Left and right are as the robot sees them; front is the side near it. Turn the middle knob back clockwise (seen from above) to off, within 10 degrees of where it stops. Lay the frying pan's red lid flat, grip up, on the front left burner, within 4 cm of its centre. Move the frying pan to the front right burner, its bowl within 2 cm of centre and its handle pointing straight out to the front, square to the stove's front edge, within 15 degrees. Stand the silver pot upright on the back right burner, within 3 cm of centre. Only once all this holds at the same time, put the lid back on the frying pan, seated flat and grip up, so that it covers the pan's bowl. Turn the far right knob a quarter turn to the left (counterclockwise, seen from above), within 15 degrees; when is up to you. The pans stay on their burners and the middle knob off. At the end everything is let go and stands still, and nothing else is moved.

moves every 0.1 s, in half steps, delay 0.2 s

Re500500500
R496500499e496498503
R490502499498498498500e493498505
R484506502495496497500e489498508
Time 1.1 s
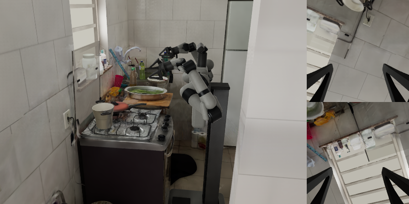C520 R513596763407536511476467409089e607642783 L493596636409537517498538407089e580642589

R480504503495496497500e485496508
R476504501495496497500e483496510
R474506500495496497500e480494513
R470508500493494497500e478494513
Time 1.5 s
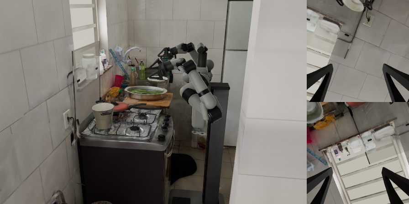C520 R510598764408539508477464410089e605642784 L493596636409537517498538407089e580642589

R465510499493494495500e474492516
R461512495493492493500e470488516
R458512492495492493500e468486519
R458514490495492491500e466486519
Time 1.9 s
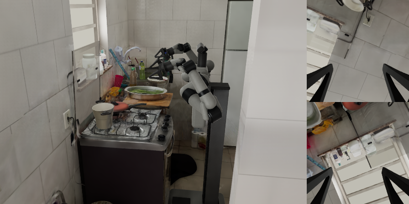C520 R504601765410543503478460411089e601641787 L493596636409537517498538407089e580642589

R456516486495490491500e466484517
R456518486495490491500e466482517
R455520482494490489500e464482517
R454520478494490489500e462480518
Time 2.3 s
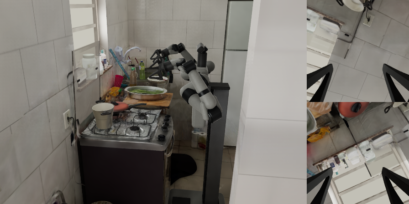C520 R495605764413550496480457412089e594639790 L493596636409537517498538407089e580642589

R456522474496490488500e464476515
R458528472498490486500e464474515
R459530465498488486500e464472513
R463532465500490486500e464472513
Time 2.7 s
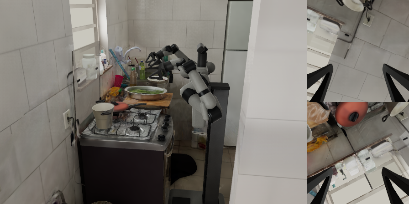C520 R486612761420558488480455413089e587635793 L493596636409537517498538407089e580642589

R468532460500490486500e465470511
R472536460502488484500e467468511
R476538461504488483500e467464509
R481540462504490483500e471464508
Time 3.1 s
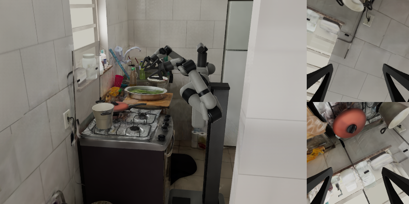C520 R479621754429568482481456412089e580631795 L493596636409537517498538407089e580642589

R486542462504492483500e473464506
R492546461506490483500e475464506
R499546462506490483500e478462503
R505544465508490483500e480460503
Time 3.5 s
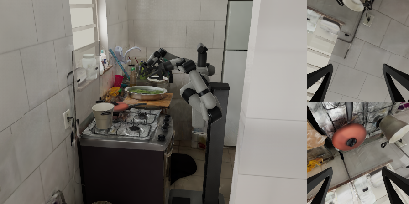C520 R475632747440577479481461410089e575625797 L493596636409537517498538407089e580642589

R512546468508492483500e484460500
R516546471510492482500e486462500
R523548475510492482500e490462499
R527546480510494484500e493462497
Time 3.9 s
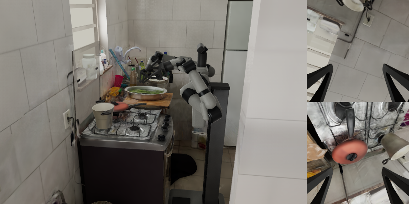C520 R477643740454586479482468407089e571618797 L493596636409537517498538407089e580642589

R530546486510496484500e495462497
R536548483510494484500e497464496
R538544486510494484500e499466496
R541538490508496487500e501466496
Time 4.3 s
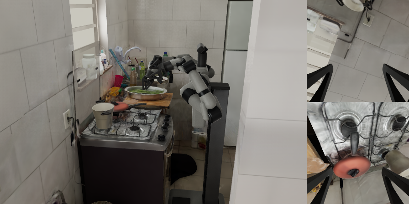C520 R484655735467593483483476404089e569612797 L493596636409537517498538407089e580642589

R544536496508496487500e505468495
R546538497510496486500e505468495
R546536499510498486500e505470493
R545530502508498489500e507472495
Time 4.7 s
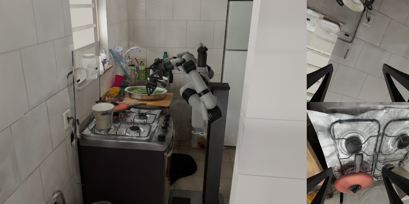C520 R494665733479597488484485402089e569606796 L493596636409537517498538407089e580642589

R543526506508498489500e511474494
R545526504507498489500e511476494
R541524506507500491500e511478494
R538520509507500493500e511478494
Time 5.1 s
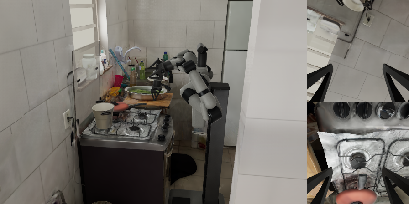C520 R504672732490599493486492401089e570601795 L493596636409537517498538407089e580642589

R537518505505500493500e511482494
R533514503503500493500e509484495
R531512502503500493500e510486497
R525508503e508488497
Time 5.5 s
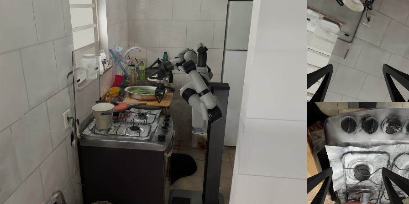C520 R513677734497600498486497401089e572598794 L493596636409537517498538407089e580642589

R517506506504502497500e508490497
R514506502e506492497
R506502501e502494498
Re502496500
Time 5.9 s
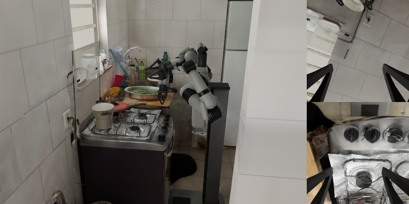C520 R518679734500600500486500401089e574596793 L493596636409537517498538407089e580642589

hold
hold
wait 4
R509516505500500500460
R517532508500498500460
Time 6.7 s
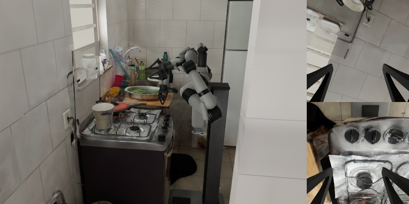C520 R518679734500600500486500401089e574596793 L493596636409537517498538407089e580642589

R531550508500498498460
R541562506497498496475
R537554505497500496491e503500495
R529554504e497502494
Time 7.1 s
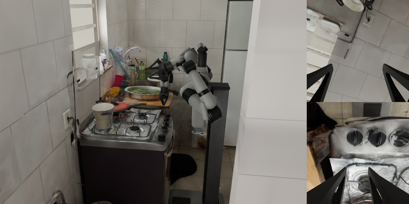C520 R520686736498600501487501401035e575597793 L493596636409537517498538407089e580642589

R507548509
R501542504
R516536498
R514534496497498496500
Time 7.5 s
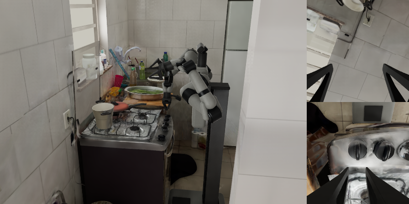C520 R525696738499600501487501401030e575598793 L493596636409537517498538407089e580642589

R506530497
R504528497e483506494
R505522495e483500494
R494510499
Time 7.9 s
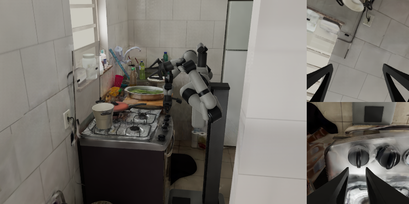C520 R528702738500600500487500401030e574601793 L493596636409537517498538407089e580642589

R484506500
R498514498
R500516498
R500516498
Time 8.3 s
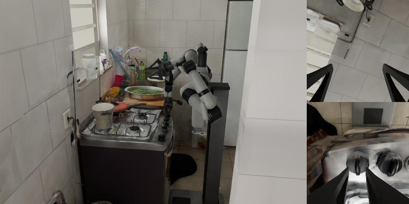C520 R528705738501600500487500401030e572602792 L493596636409537517498538407089e580642589

R502512498500500500470
R501506496500500500470e492498497
R503504495500500500484e492496497
R506506499500498498490
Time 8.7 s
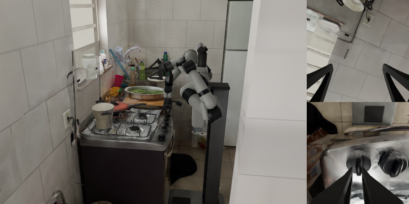C520 R527707738499600500487500401013e571603792 L493596636409537517498538407089e580642589

R504504501500500498490
R504504499500500498490
R502504502
R502504502
R502504502
R502504500
R502504502
R502504502
R502504500
R502504502
R502504500
R502504502
R502504502
R502504500
R502504502
R502504502500482498490
R502504500500464498490
R502504502502440498490
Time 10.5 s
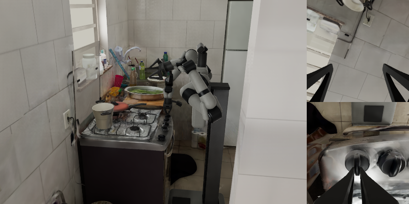C520 R527707737499600500489500401010e570602792 L493596636409537517498538407089e580642589

R502504502502422500490
R500504502502414500490
R500504502502416500490
R501504504502418500490
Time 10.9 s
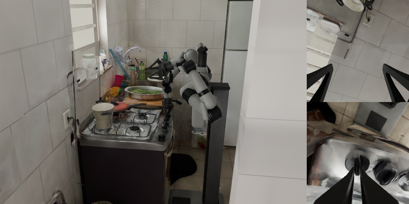C520 R527707737499600500534500406010e566604791 L493596636409537517498538407089e580642589

R499504504502416500490
R499504504502416500490
R499504504502416502490e427394430
R495502507504432501490
